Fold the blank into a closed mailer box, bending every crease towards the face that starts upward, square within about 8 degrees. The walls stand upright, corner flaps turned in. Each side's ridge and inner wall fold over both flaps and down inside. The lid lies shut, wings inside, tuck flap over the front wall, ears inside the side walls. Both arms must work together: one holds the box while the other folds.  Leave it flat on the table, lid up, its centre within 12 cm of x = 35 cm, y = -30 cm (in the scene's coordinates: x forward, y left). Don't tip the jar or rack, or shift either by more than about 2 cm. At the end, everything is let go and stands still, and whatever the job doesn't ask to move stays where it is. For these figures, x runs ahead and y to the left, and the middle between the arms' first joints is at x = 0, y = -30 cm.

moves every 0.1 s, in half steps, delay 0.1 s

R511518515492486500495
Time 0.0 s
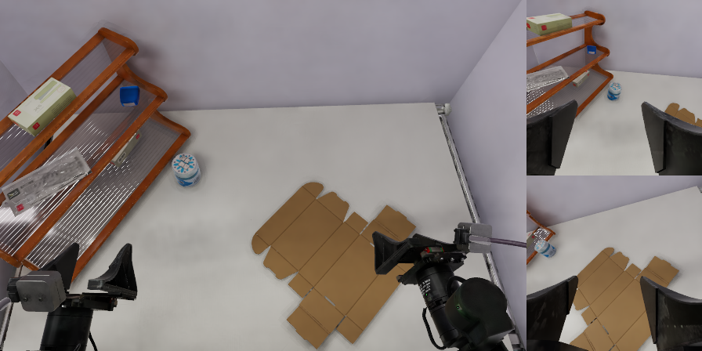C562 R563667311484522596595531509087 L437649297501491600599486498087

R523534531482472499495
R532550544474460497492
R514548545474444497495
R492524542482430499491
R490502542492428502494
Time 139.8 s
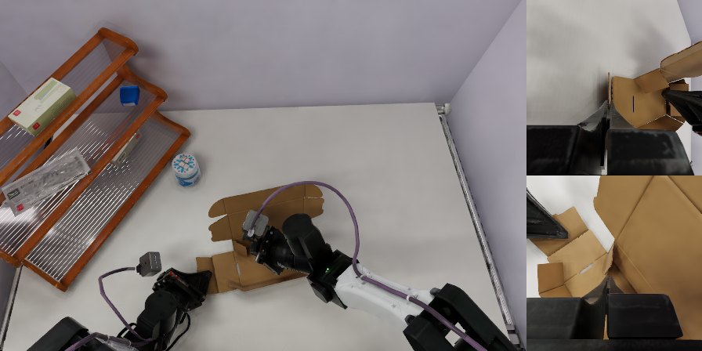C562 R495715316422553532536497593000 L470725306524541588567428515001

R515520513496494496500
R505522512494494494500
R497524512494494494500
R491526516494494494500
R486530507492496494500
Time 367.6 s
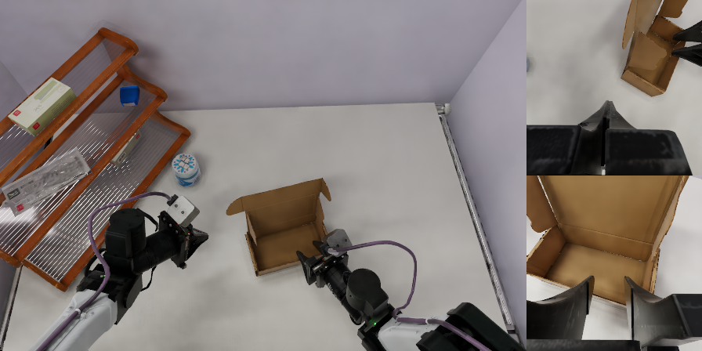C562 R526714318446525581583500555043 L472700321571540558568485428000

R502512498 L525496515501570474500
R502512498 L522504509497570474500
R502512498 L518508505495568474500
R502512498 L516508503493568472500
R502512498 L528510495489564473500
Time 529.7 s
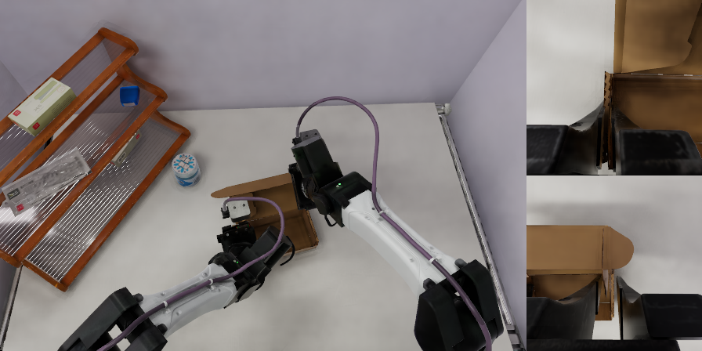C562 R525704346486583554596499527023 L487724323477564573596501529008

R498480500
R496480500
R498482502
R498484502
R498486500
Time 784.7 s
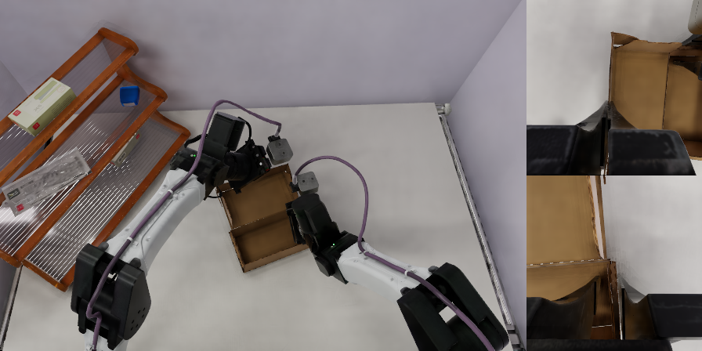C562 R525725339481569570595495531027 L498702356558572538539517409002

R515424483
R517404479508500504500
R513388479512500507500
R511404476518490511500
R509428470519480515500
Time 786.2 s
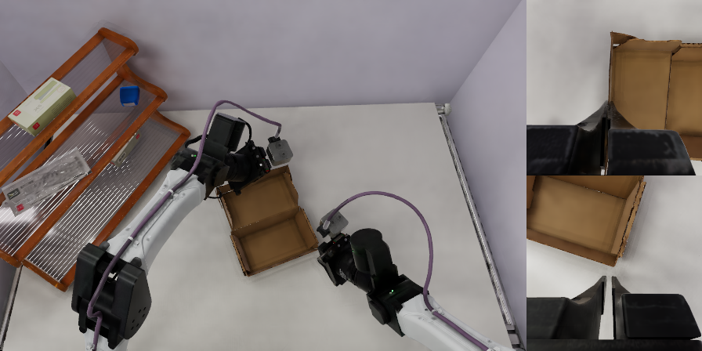C562 R534719313447564556575504566007 L498703355558572537539515409002

R459470520541456530495 L500494504
R459472528539460528500 L500494504
R458470536537466526500 L500494504
R466456536535476522500 L500494504
R470454537535480520500 L500494504
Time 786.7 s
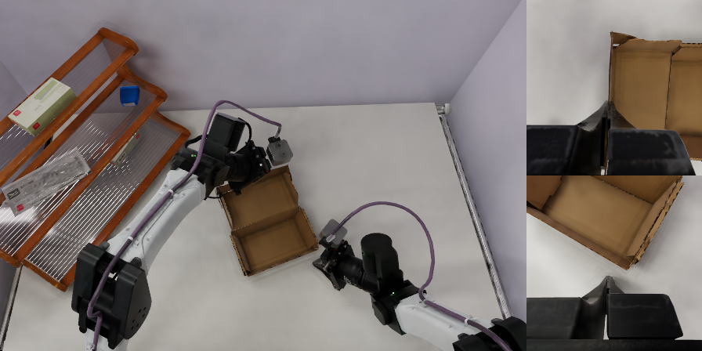C562 R531724312430554546559508580000 L498703356558572537539515409002

R474454535533484518500 L500494504
R478464533531484517500 L500494504
R481470531527486515500 L500494504
R481470531527486515500 L500494504
R483472527525486515500 L500494504
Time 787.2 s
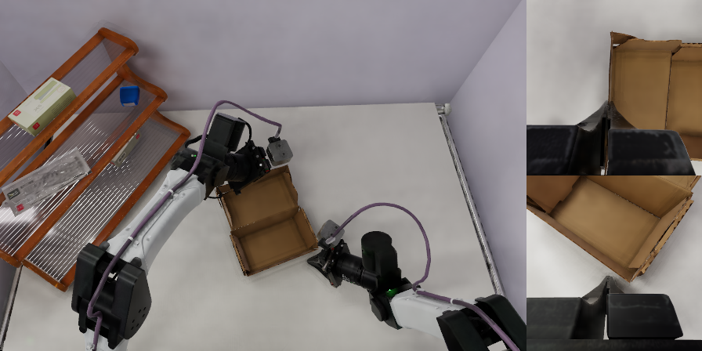C562 R528725313423547543552507585000 L498703356558572537539516409002

R487472525524490511500 L502494502
R491472524520492509500 L502496500
R493472522518496507500
R495474522516498505500
R495474520516498505500
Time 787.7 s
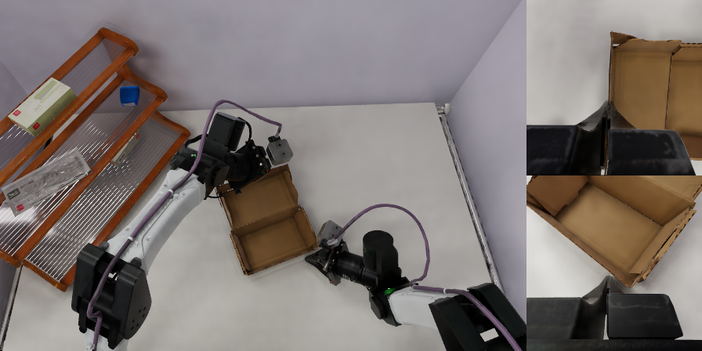C562 R527725314419542541548505588000 L498702356558572538539516409002

R495474520516498505500
R495474520514498505500
R495474518514498505500
R495478516512500505500
R495482514508500504500
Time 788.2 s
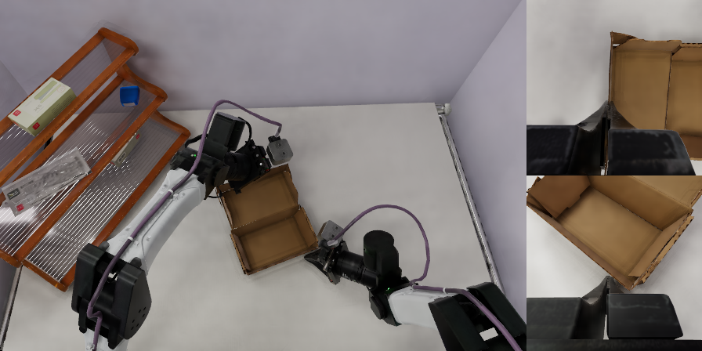C562 R527723315418540542546503589000 L498702356558572538539517409002

R496486510506500502500
R498492506
R498494506
R500494506
R498494504
R498496504
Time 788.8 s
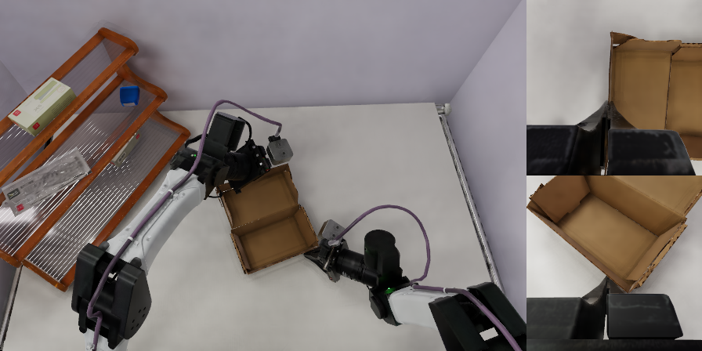C562 R526722316418538543546500589000 L498702356558572538539517409002

hold
hold
hold
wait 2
R498496490
R493492482
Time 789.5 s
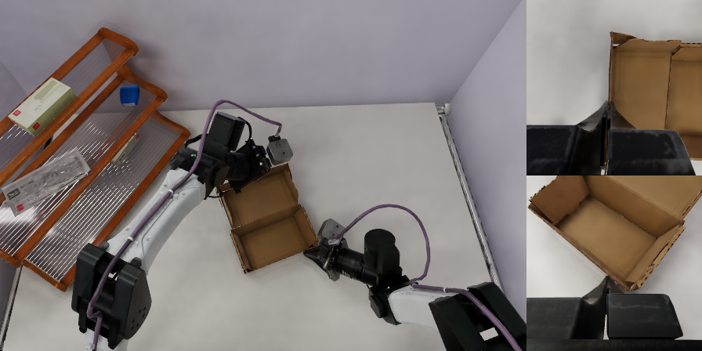C562 R526722316418538543546500589000 L498702356558572538539517409002

R491488472500498502500
R490488461
R484496461
R482506463492500498500
R477510471490502498500
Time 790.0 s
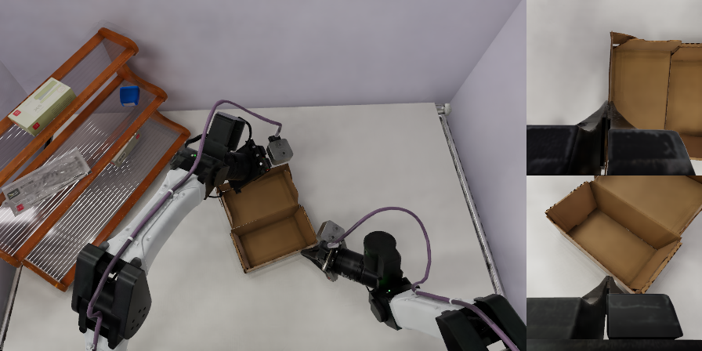C562 R524717315416534543545497589000 L498702356558572538539517409002

R481512477488504497500
R489512481488506497500
R494510490490506498500
R498508498492506498500
R496508502494504498500
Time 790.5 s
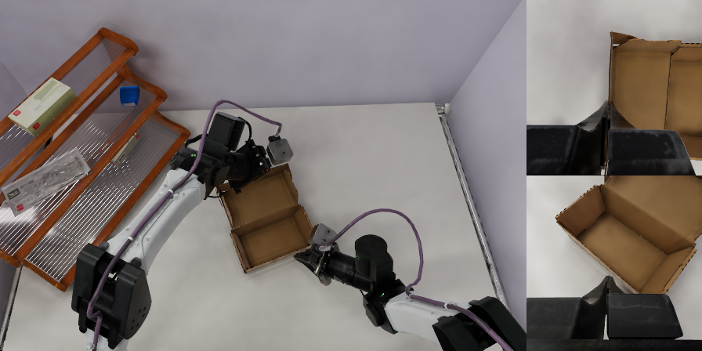C562 R520717313416535542544498590000 L498702356558572538539517409002

R494506506494504498500
R494508508494504498500
R494514506492502498500
R494518504492502498500
R494522504490502496500
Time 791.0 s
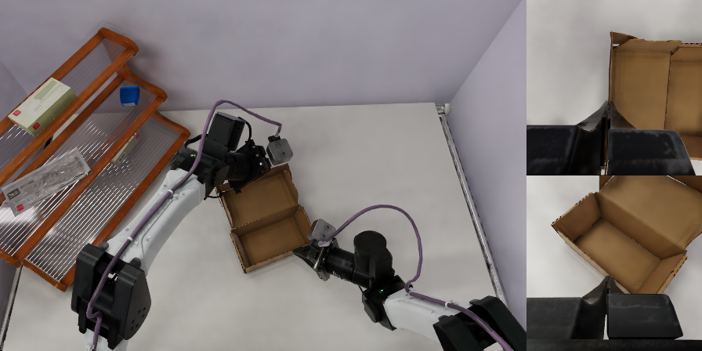C562 R519715316416534543545497589000 L498702356558572538539517409002

R496522500490502496500
R496520498490502498500
R498522494490502498500
R498522492490502498500
R498520492492502498500
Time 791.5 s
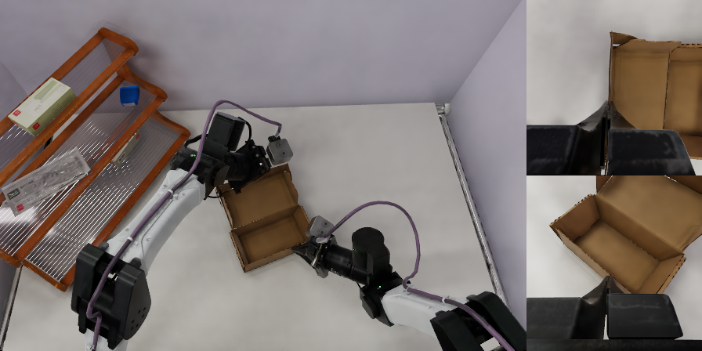C562 R519715317416535543545498589000 L498702356558572538539517409002

R498518492492502498500
R498516494494502498500
R500512494
R502508496
R502504498
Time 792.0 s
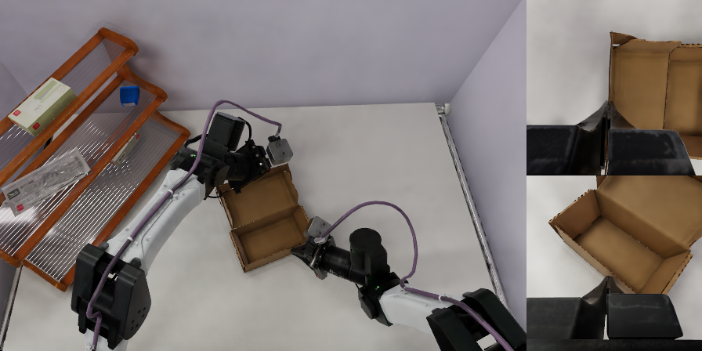C562 R518717316417536542545500589000 L498702356558572538539517409002

R502504498
R500504496
R500504496
R500504496
R502504496
R502502498
R502502498
hold
hold
R502502498
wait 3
R502502496
hold
R500502500
R498500504
R498500506
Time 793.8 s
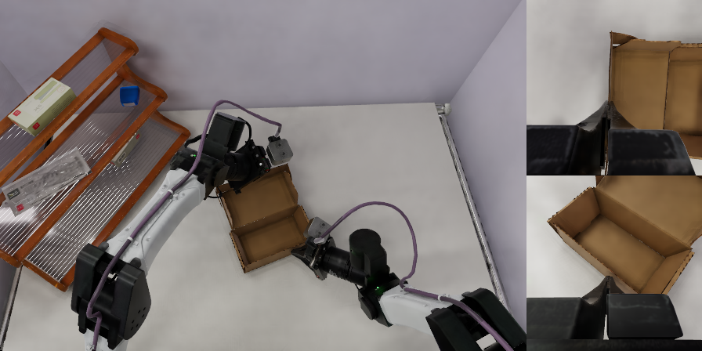C562 R518718316417537542546500589000 L498702356558572538539517409002

R498500508
R496498508
R496494508
R496492510
R496492510
R496492510
R496492510
R496490510
R496490510
R498490508
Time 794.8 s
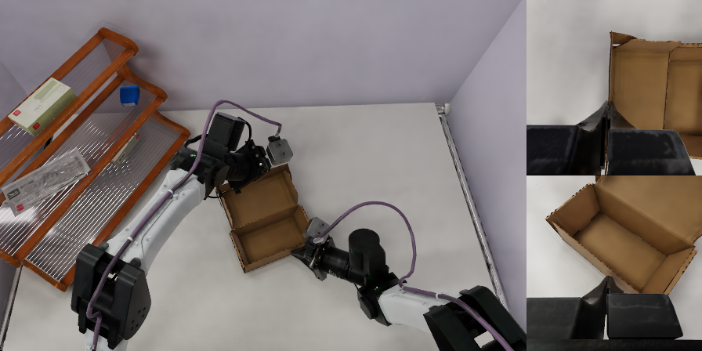C562 R518719316417538542546501589000 L498702356558572538539517409002

R498494504
R500496502
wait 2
R506492494
R515488489
R522470491496510494500
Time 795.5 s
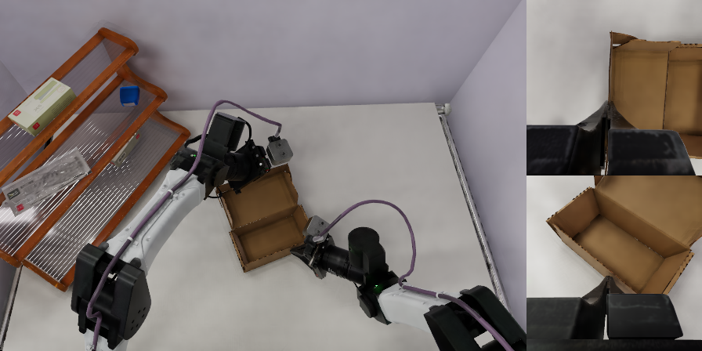C562 R518718317417537542546500589000 L498702356558572538539517409002

R528450495493522488500
R534438500489534483500
R536440506487542479500
R531472513481544479514
R531504519475544479510
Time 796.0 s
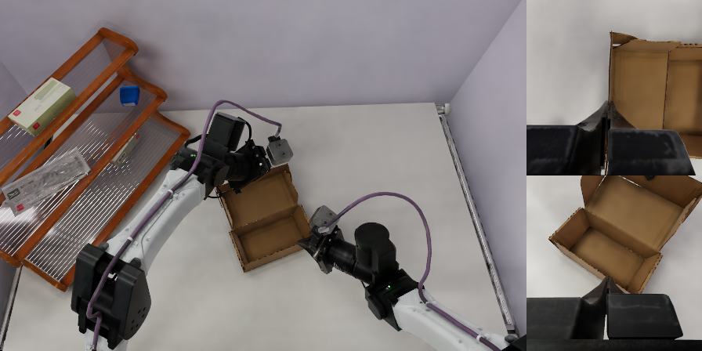C562 R521704319425540553556497583000 L498702356558572538539517409002

R531522527473546481518
R529522533477546483509
R524518535479544485517
R522514537483544487511
R516516539482544489513
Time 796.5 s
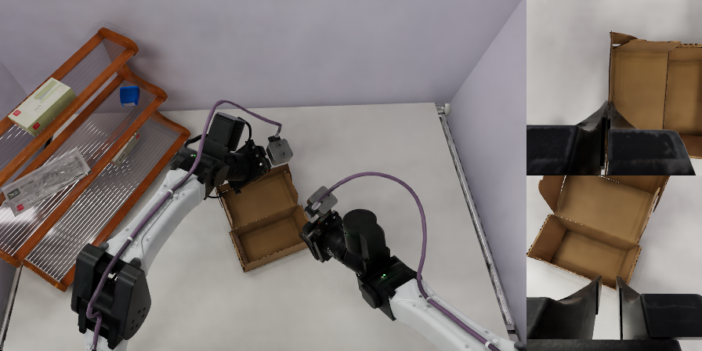C562 R524703325442552563573500568025 L498702356558572538539517409002

R510522537484540489507
R507526532486536491505
R507524520490528494500
R507518516492524494506
R505512516494522496506
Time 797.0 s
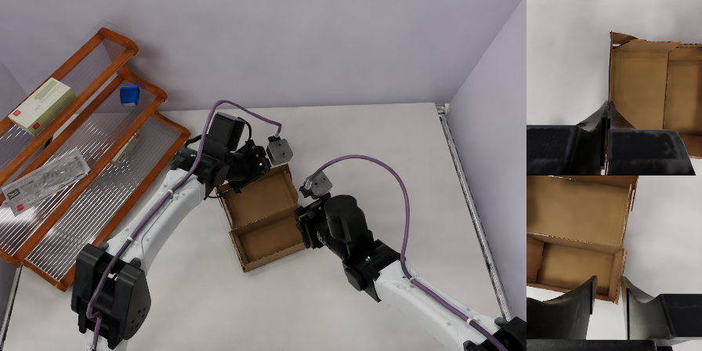C562 R524706332457559568585500553036 L498702356558572538539517409002

R501508518496520496505
R501510516496520496500
R501512514496518496500
R501512516496518496500
R501510512496516496500
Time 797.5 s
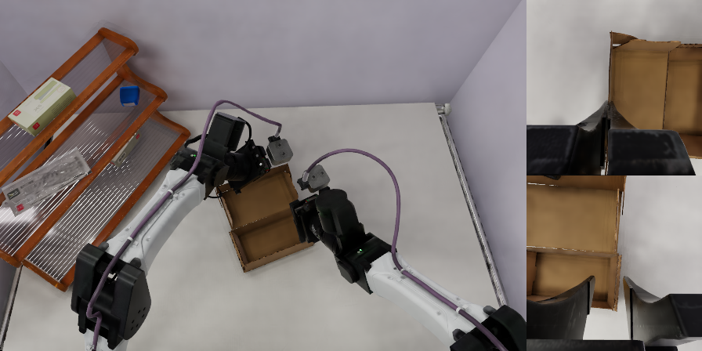C562 R524707336464561570589500546041 L498702356558572538539517409002

R504508506498512496500
R504506500498510496500
R504504498500508498500
R502504498500506498500
R502504498
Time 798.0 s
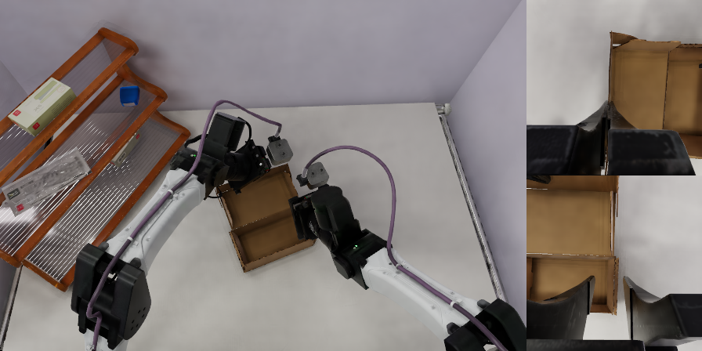C562 R524708337467563571591500542041 L498702356558572538539517409002

R502504498
R502504500
R502504500
R502504500
hold
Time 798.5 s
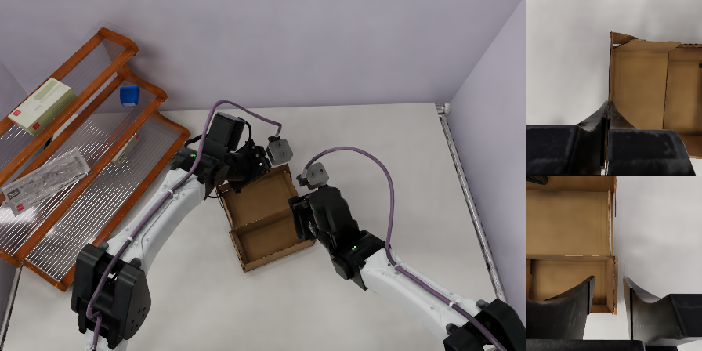C562 R524708337469563572592499540041 L498702356558572538539517409002

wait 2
R498522502
R496538504
R494540504
R496540502
R498534498
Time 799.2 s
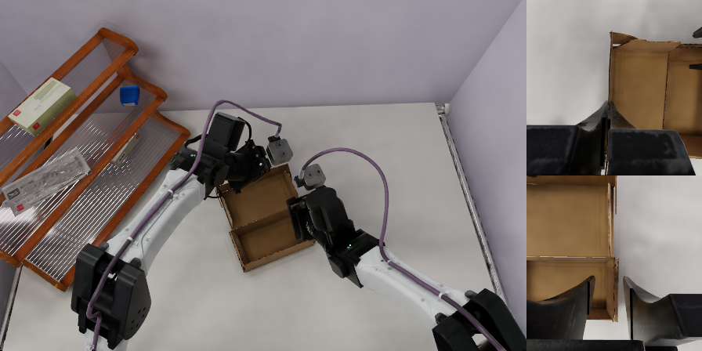C562 R523712338470564571592499540041 L498702356558572538539517409002

R500532498
R500526496
R500524496
R502522496
R502526494
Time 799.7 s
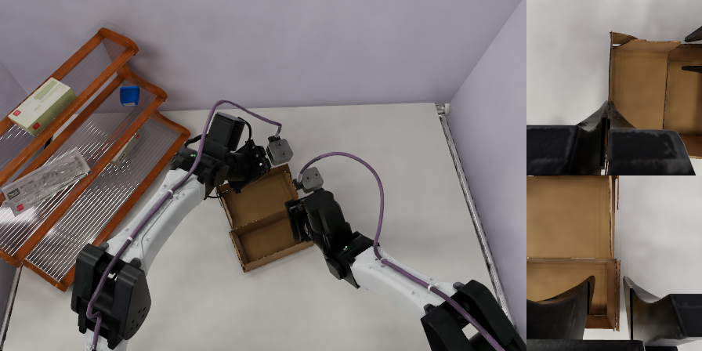C562 R523716339469563571592499540041 L498702356558572538539517409002

R504530494
R504530492
R504524494
R504516494
R504512494
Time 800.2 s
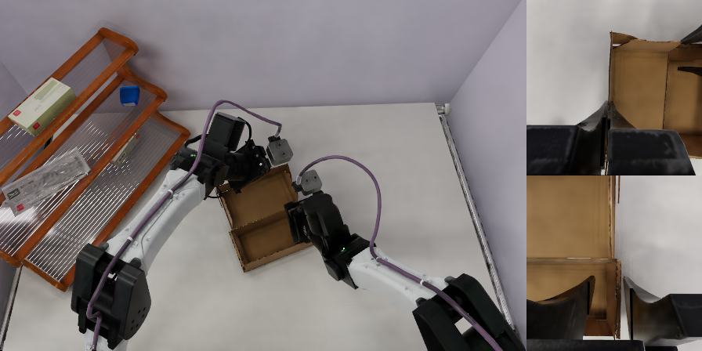C562 R523719339469563571592499540041 L498702356558572538539517409002

R504510492
R504512492
R504512490
R504510492
R502504496
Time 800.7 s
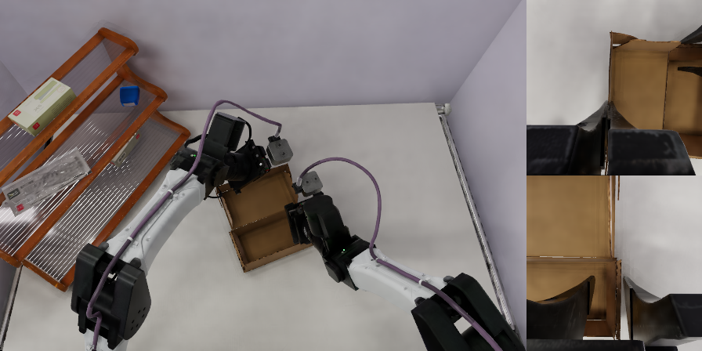C562 R523720338469563572592499540041 L498702356558572538539517409002

hold
hold
hold
hold
hold
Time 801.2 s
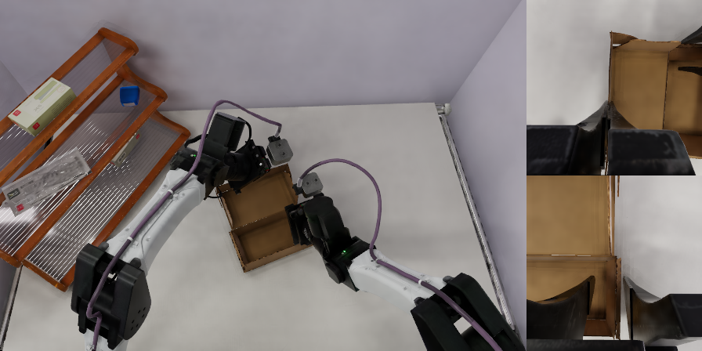C562 R523720338469563572592499540041 L498702356558572538539517409002

R504502500498500500492
R510504502500498500492
R512504505500498500488
R512502505500498500493
R510498506500498500489
R510498508500498500493
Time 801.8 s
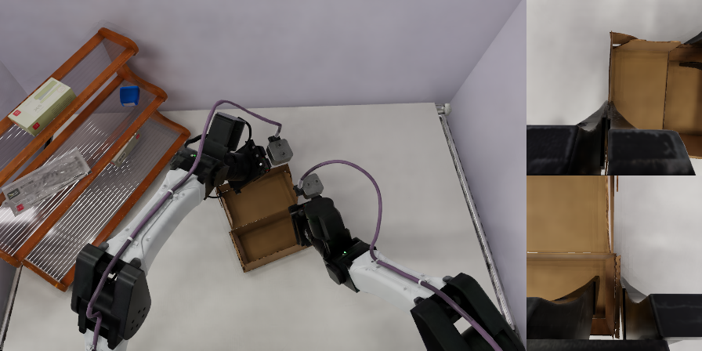C562 R524721338469563571592499540027 L498702356558572538539517409002

R510498508500498500491
R510498506500498500495
R510498506500498500492
R510498506500498500495
R508498506500498500493
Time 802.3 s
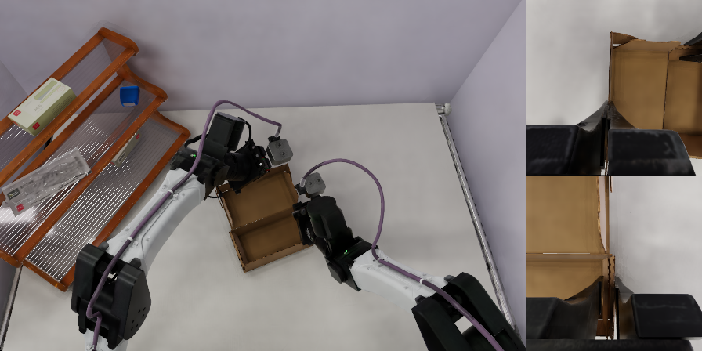C562 R525721338469563571592500539015 L498702356558572538539517409002

R506498504
R506498504
R504498504
R504498504
R502498502
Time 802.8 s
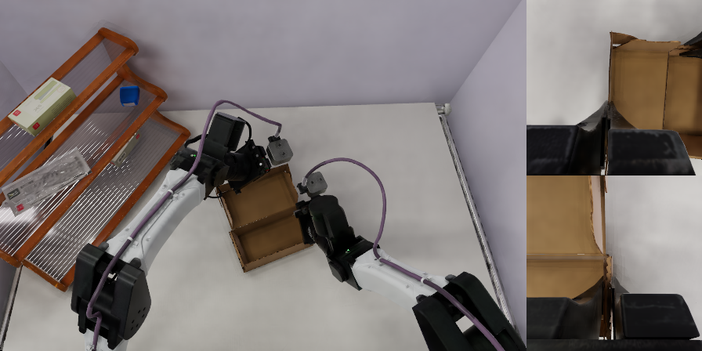C562 R525721339469563571592500539009 L498702356558572538539517409002

hold
hold
hold
hold
hold
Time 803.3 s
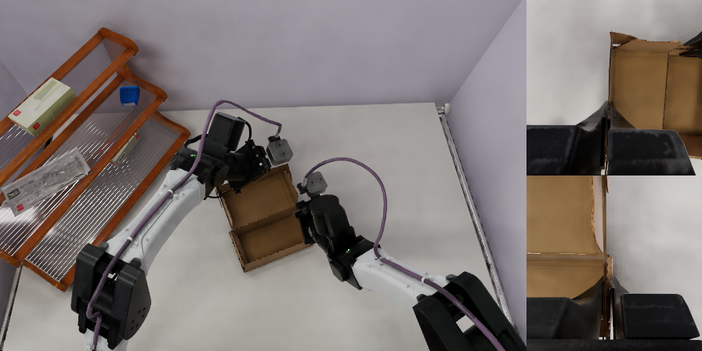C562 R525721339468563571591500541009 L498702356558572538539517409002

hold
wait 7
R500498500500500500495
R500498502502500500495
R500498500502500500494
R500498500500500500495
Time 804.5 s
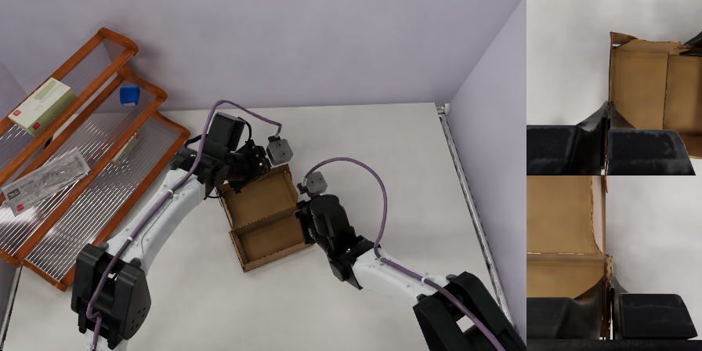C562 R525721339469563571591500541008 L498702356558572538539517409002

R500498500500500500495
R500498502500500500504
hold
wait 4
R498498500500500500526
R500498500500500500526
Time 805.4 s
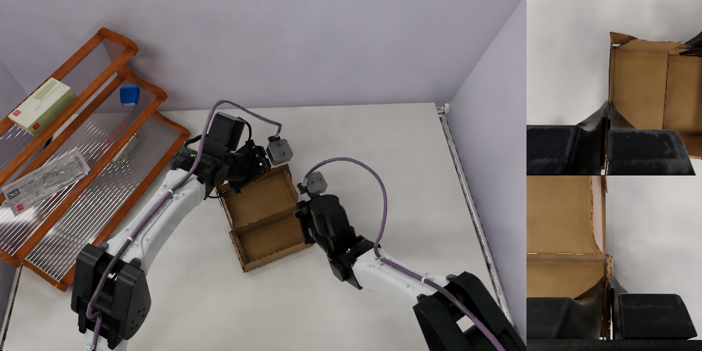C562 R525721339469563571591500541010 L498702356558572538539517409002

R500498500500500500521
hold
hold
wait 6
R498482502
R498468502
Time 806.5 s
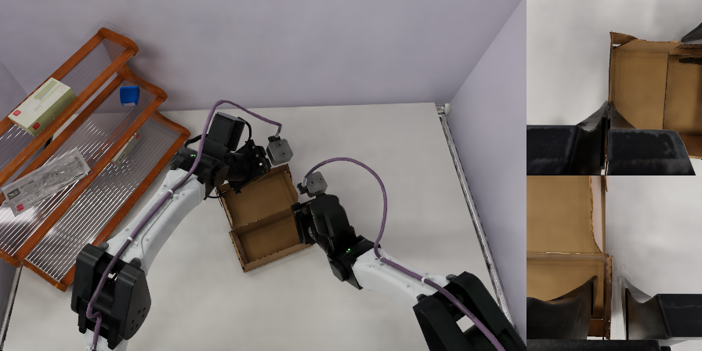C562 R526721339469564571591500541033 L498702356558572538539517409002

R498452502
R496438506
R498436504 L500500502496500498500
R500444498 L498500504492502496500
R502452492 L498498504486502493500
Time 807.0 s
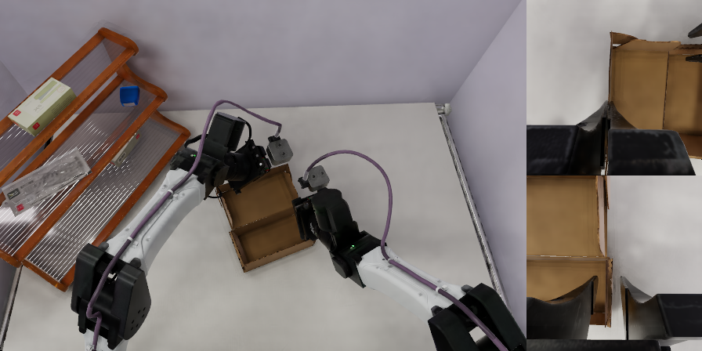C562 R525713339468563571591500541033 L498702356558572538539516409002

R504454490 L498502506482502493500
R489458469504500502500 L496518506478500495500
R474462447510500504500 L492540500474500497500
R461468424514500505500 L492548492470500497500
R469492431510502504500 L492544490474498499500
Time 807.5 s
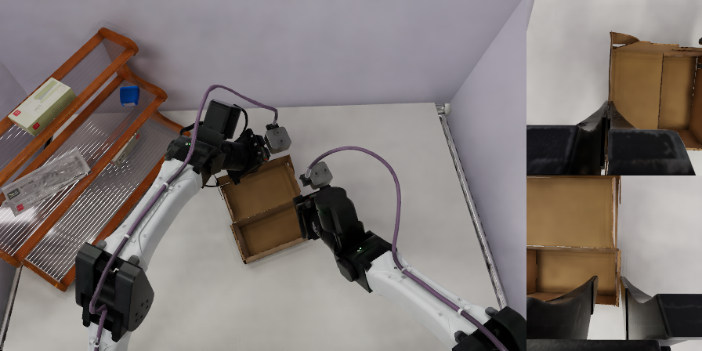C562 R524704335467560573591499542033 L498697358562570535538512408002

R460506450506506504506 L494536494476498497500
R451510470506510504506 L494532494476498497500
R451512478504510504500 L496532496476500497500
R437516473504510504500 L494536496476498497500
R433516477504512504500 L492538494476498497500
